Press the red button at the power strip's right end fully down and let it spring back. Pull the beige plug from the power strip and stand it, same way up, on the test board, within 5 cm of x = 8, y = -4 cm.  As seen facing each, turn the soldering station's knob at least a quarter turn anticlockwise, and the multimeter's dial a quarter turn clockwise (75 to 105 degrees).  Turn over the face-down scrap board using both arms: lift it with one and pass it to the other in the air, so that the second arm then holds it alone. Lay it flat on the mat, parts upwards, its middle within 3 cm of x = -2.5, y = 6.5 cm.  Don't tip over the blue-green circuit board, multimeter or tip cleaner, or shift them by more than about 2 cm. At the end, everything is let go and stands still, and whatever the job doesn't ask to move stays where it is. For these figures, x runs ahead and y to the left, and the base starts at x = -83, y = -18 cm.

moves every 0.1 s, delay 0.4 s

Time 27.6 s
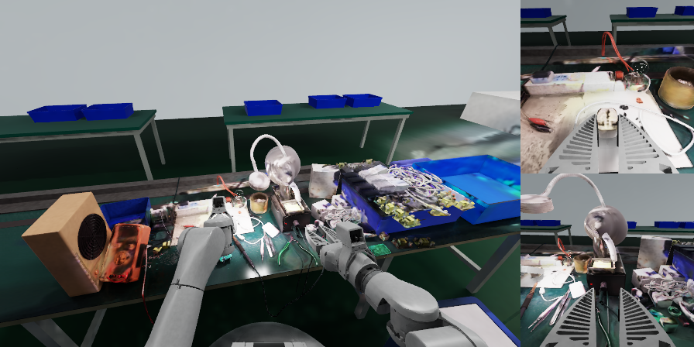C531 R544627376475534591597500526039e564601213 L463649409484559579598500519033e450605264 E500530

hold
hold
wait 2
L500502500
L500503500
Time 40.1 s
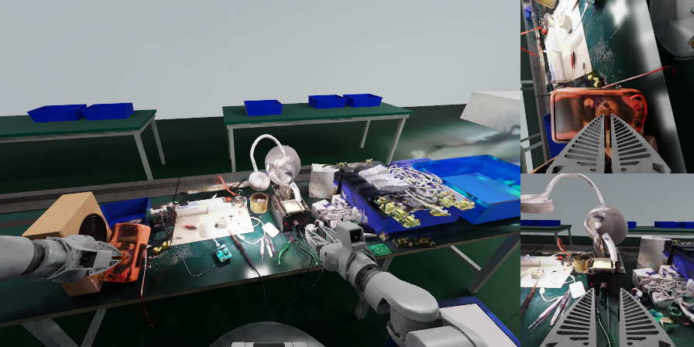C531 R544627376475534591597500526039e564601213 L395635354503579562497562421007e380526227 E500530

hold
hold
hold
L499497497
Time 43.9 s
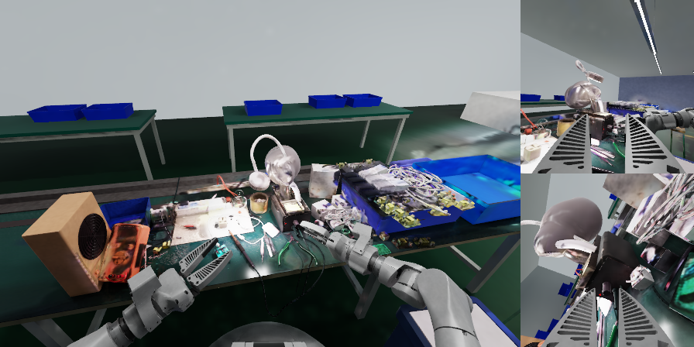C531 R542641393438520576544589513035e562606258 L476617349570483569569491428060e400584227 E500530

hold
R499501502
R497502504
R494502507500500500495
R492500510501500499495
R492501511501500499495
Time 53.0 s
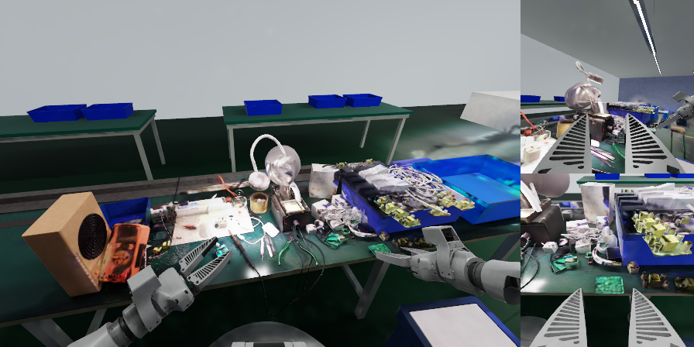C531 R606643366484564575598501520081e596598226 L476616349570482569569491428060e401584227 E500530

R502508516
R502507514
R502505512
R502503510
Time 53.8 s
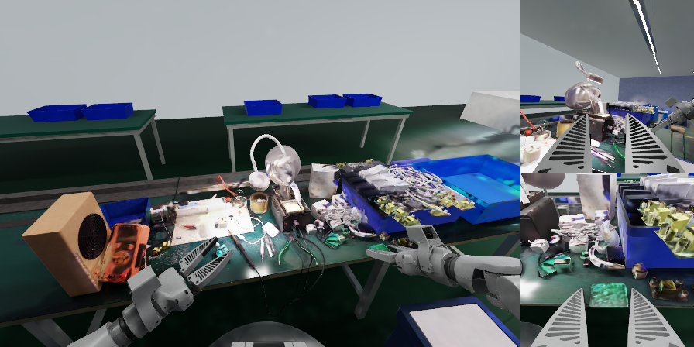C531 R604652376483564575598501521076e595600234 L476616349570482569569491428060e401584227 E500530

R502499501500500500490
R501499501500500500490
R501499500500500500495
R501500500500500500495
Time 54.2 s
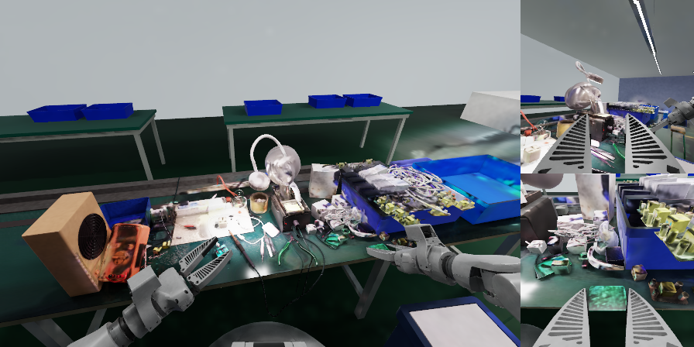C531 R605652377484564575598501521067e595600235 L476616349570482569569491428060e401584227 E500530

R501500500500500500495
R500500500500500500505
R500500500
hold
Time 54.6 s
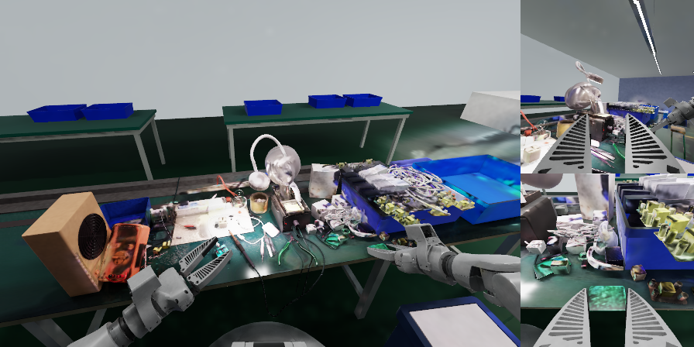C531 R605652377484564575598501521065e595600235 L476616349570482569569491428060e401584227 E500530

R500497500
R501494499
R498488497502500500500
R495485494504499501500
R488483489507499503500
R483480486509499505500
R472478486510499510500
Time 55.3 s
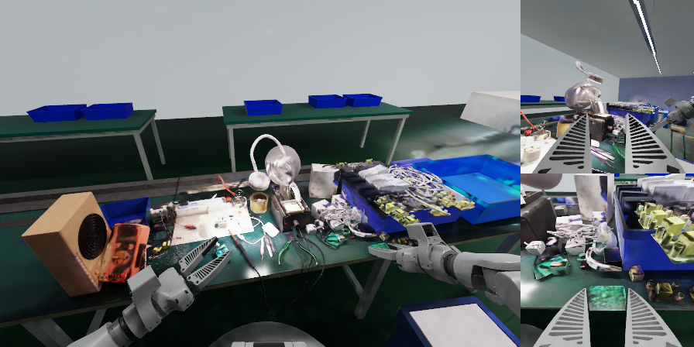C531 R606650377484564575598500520065e595600234 L476616349570482569569491428060e401584227 E500530

R465478487511500513500
R457478492511501517500
R453479495510502520500
R449480500507503523500
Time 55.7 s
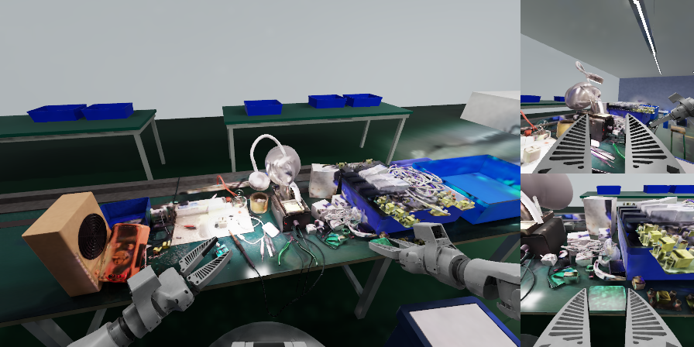C531 R601641374481555582598503521065e590600227 L476616349570482569569491428060e401584227 E500530

R447482503505503525500
R451484504501502525500
R455484504499500524500
R458487501496498523500
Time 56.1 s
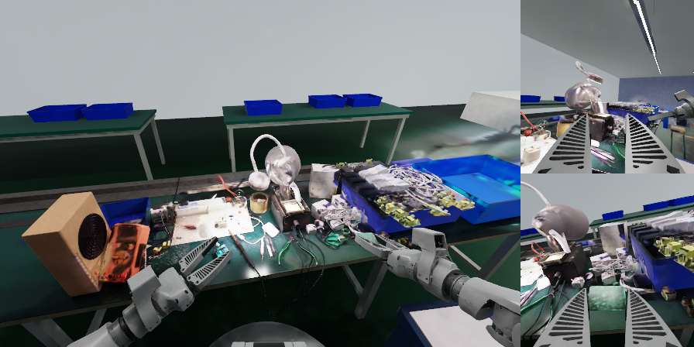C531 R585632372471536589595523522065e577602219 L476616349570482569569491428060e401584227 E500530

R460489499494496523500
R466491498491494522500
R468493497489492521500
R468493496489491521500
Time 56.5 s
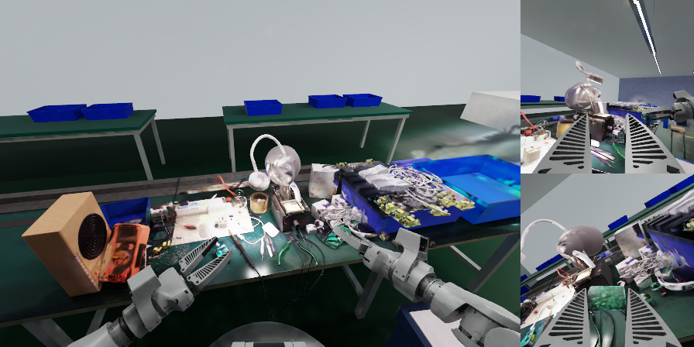C531 R565626373462525589582553521065e565604222 L476616349570482569569491428060e401584227 E500530

R467492497489491521500
R467492497489492522500
R466490497489491522500e506502528
R466490496489491522500e521501514
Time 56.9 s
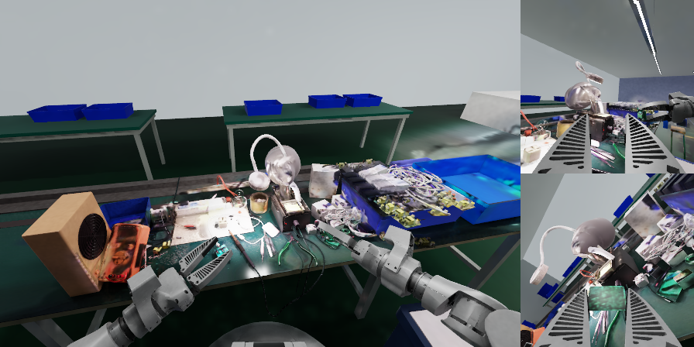C531 R552623371447522582560578518065e561606232 L476616349570482569569491428060e401584227 E500530

R470497495488491520500
R472500495488491520500 L504500501500502500500
R469497495489491520500e515500511 L509500502501504499500
R470497495488491520500e514499509 L515500504501507497500
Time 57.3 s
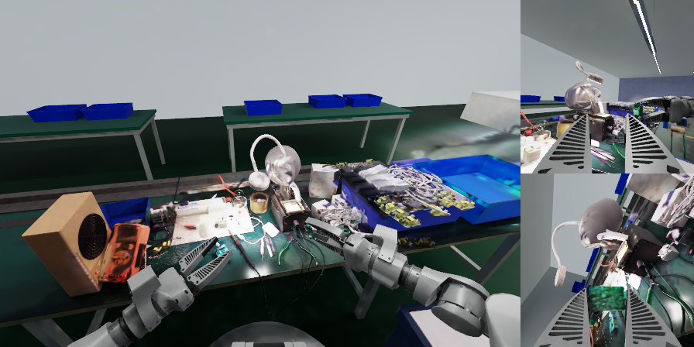C531 R538618369431514571530595510065e561607244 L476616349570482569569491428060e401584228 E500530

R473498496488492520500 L518499507501509496500
R473498496488492520500 L522499509501511496500
R471496495489491520500e512498510 L526498510501512496500
R475497496491492517500e515498508 L524498511501510496500
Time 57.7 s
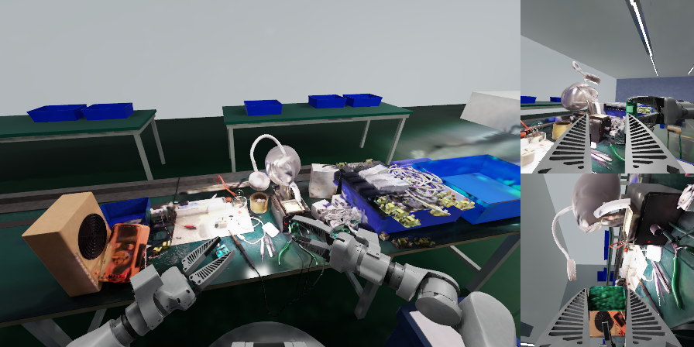C531 R525616366420502560500600496065e568607249 L479616349572481566566491425060e401585230 E500530

R484499499491495513500 L521497510501509496500
R487497500493496511500 L516498508501507497500
R488499499495496509500 L512498507501506498500
R493497499498498505500e508499504 L507499504500503499500
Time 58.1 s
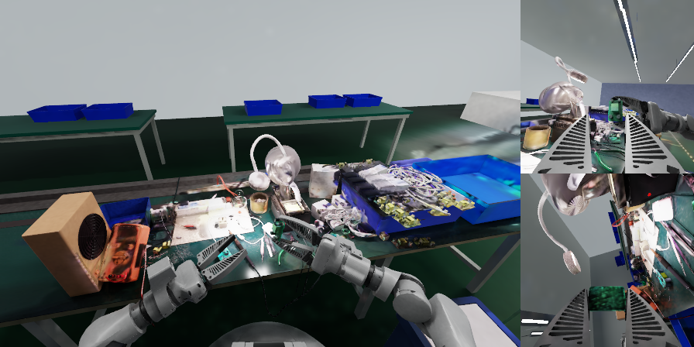C531 R513614364415487550473594479065e570607253 L488616351581476554553488416060e405590241 E500530

R497496500e509499498 L503500503
R502500501
R500501499
R499501498
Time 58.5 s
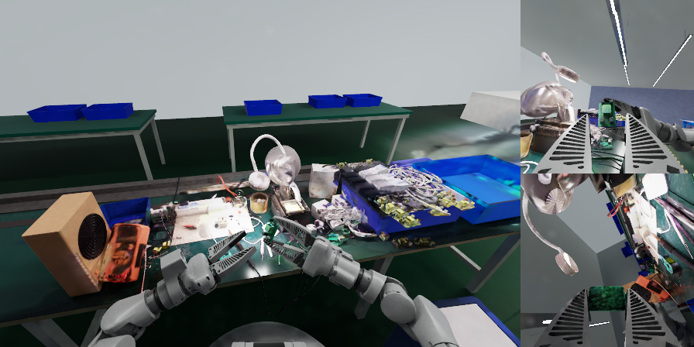C531 R508613363414479547462587469065e572606257 L494616354584472546544488411060e408593249 E500530

R499501498
hold
hold
hold
hold
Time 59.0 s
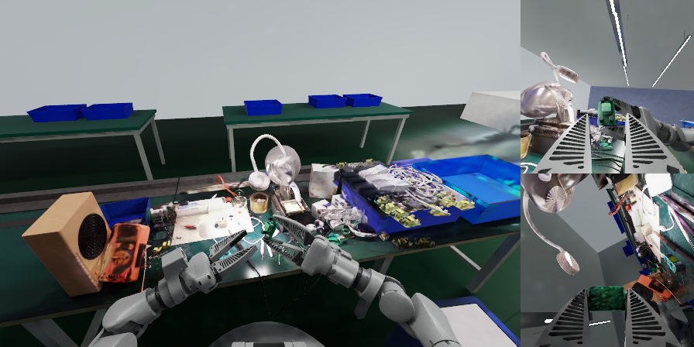C531 R508613364414479547462587469065e574606256 L495616354584472546544488411060e409593250 E500530

L505498502
L509497505
L516494508
L521492511
L523491512
L522491512
L518492510
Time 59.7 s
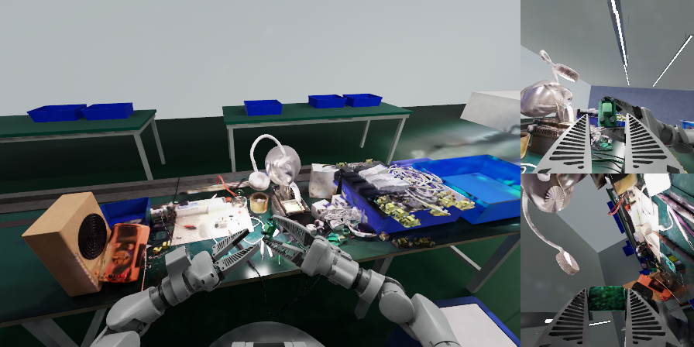C531 R508613363414479547461587469065e574606256 L497615355584472546544487411060e409593251 E500530

L515492508
L511494506500500499496
L508496504
L504498502500500500491
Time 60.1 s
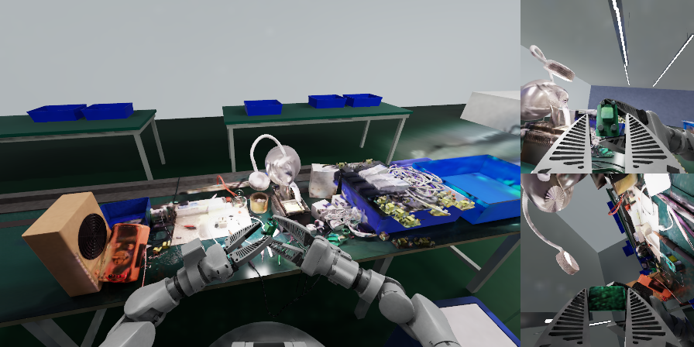C531 R508613363414479547461587469065e574606256 L506613360584472546544487411060e412595254 E500530

L501500500500500500491
L500500499500501500491
L500500499500501500491
L500500499500500500491
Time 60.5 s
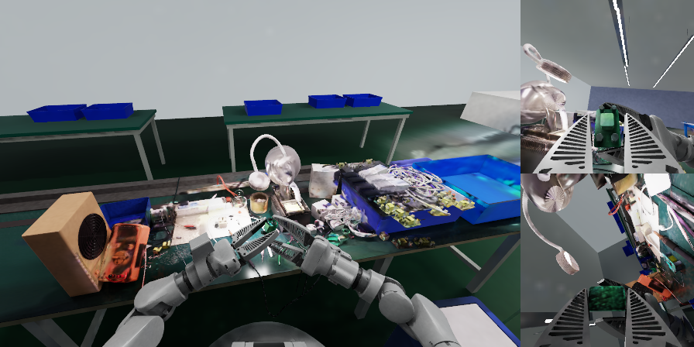C531 R508613363414479547461587469065e574606256 L510611362584471546544487411054e414596255 E500530

L499500499500500500491
L499500499500500500495
L500500500500500500495
L500500500500500500495
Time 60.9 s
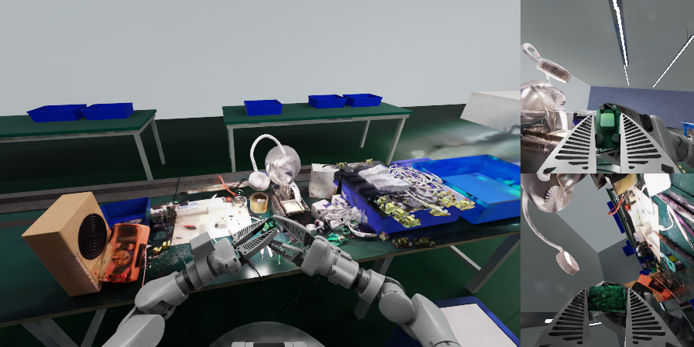C531 R508613363414479547461587469065e574606256 L510611362584472546544487411040e414596256 E500530

L500500500500500500506
hold
hold
R500500500500500500520
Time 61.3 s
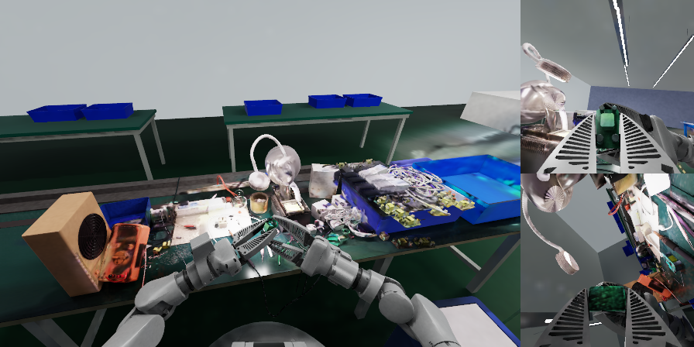C531 R507613363414479547461587469065e574606256 L510611362584472546544487411040e414596256 E500530

R500500500500500500520
R500500500500500500513
hold
hold
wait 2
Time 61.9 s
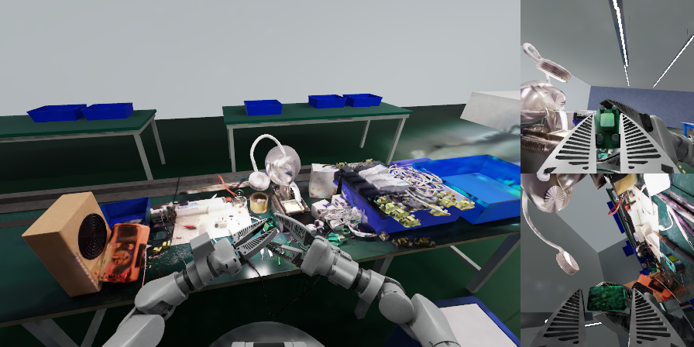C531 R508613363414479547461587469083e574606256 L510611362584472546544487411040e414596256 E500530

R506501498
R511502495
R520505490
R525508486e528496490
R533510484502501496500e535495483 L493501499499497503500
R540516483503503490500 L486501498498494506500
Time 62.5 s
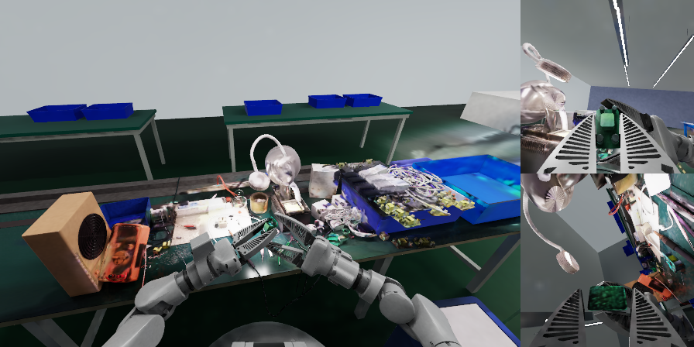C531 R508613363414478547461587469083e575606256 L510611362584472546544487411040e413595255 E500530

R546513484507506487500 L476504495495489510500
R547514483509508484500 L470506492493486513500
R544512484509509484500e529488457 L465512490490485515500
R542512485509509483500e532484454 L463517491488484516500
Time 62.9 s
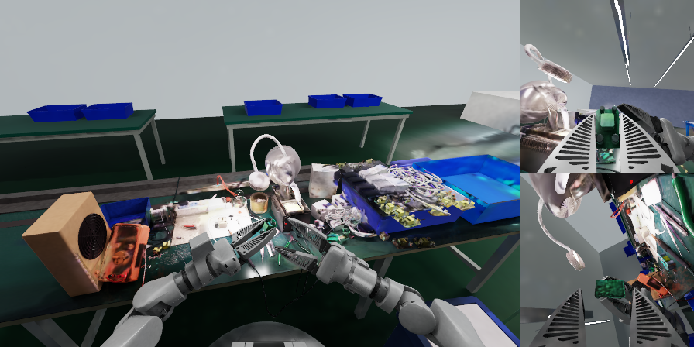C531 R520614358415479548462588472083e584604251 L508611363584474548547487412040e411594252 E500530

R535514487507507484500 L463524495485485515500
R527510490505505489500 L463528497483485514500
R513507494502503495500e514490484 L461532503482485513500
R504504497e515490491 L462534505482485513500e490480490
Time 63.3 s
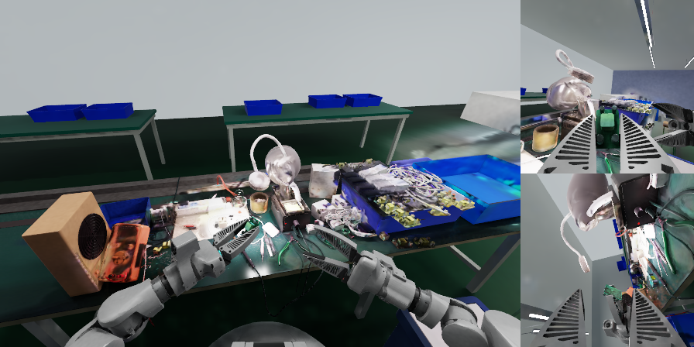C531 R538617354418489556479597488083e592602240 L494612363574493567567489426040e398583237 E500530

R501504498 L460533508482485513500e495489497
R501502499 L460531509483485512500
L460529511483485512500
Re508495499 L459525514484485512500
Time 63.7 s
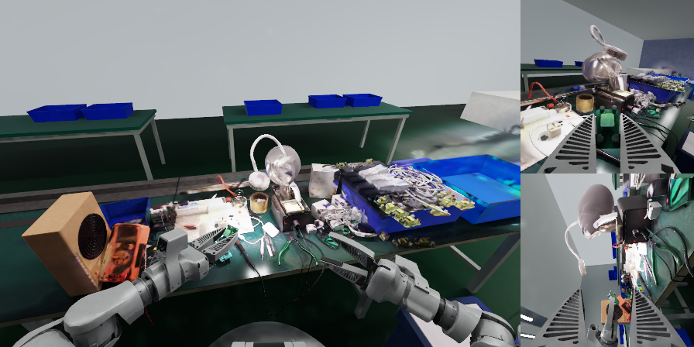C531 R547620351421495561490599496083e599598230 L477622365555523580584489446040e390570229 E500530

Re510494499 L464519516487487511500
L470517517489489509500
L477515518492491505500
L482513518495493503500e512519521
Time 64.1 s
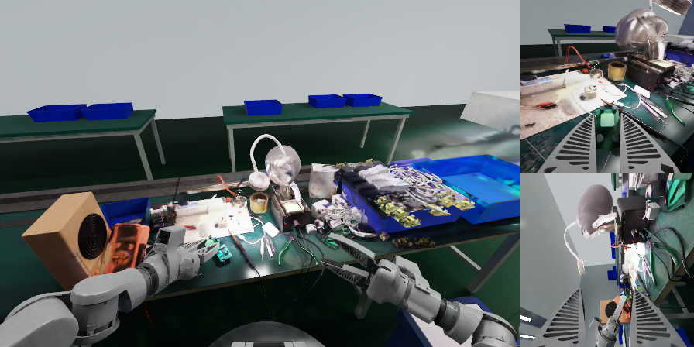C531 R547620351421495561490599495083e601596229 L460637368530552580595492469040e389568232 E500530

L488513515496494502500
L491512513496495501500
Re507495500 L494508511498496500500
Re507495500 L494506508499497501500
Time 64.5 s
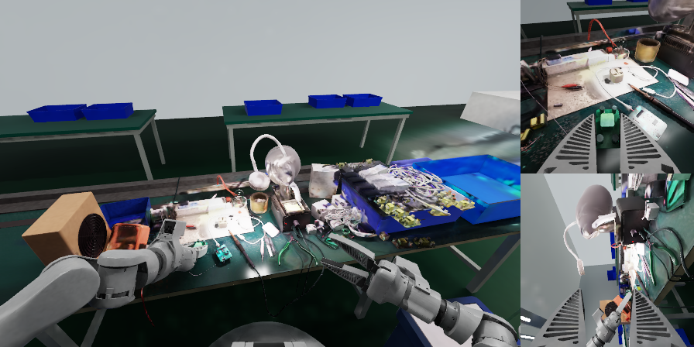C531 R547620351421496561491599495083e603595229 L450645373513566574599498484040e391574242 E500530

L497503504
L497500503
L498500502
L498500501
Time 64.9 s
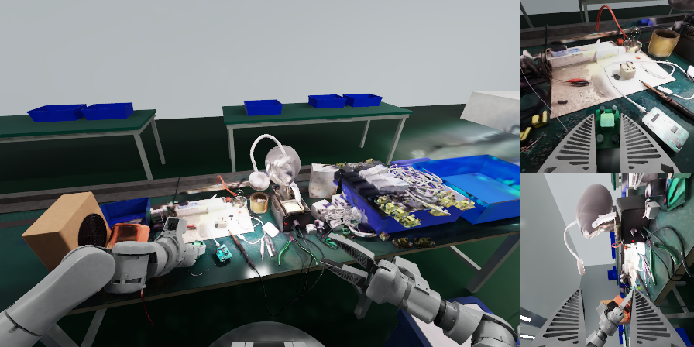C531 R547620351421496561491599495083e604594229 L447650377508570571599499490040e394579247 E500530

hold
hold
hold
hold
hold
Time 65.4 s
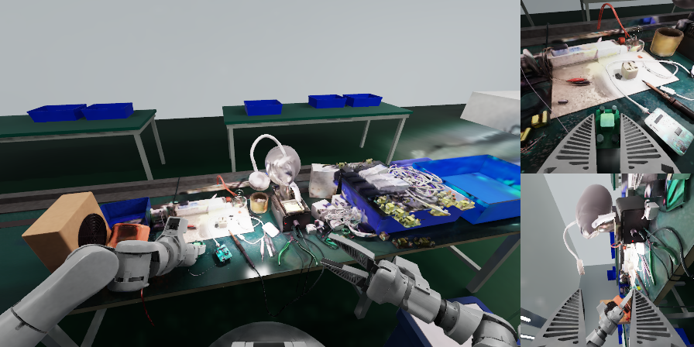C531 R547620351421496561491599495083e605594229 L446651377507570571600499491040e395580248 E500530

L499502500
L499503500
L501504500
L502503500
L503503500
L503503501
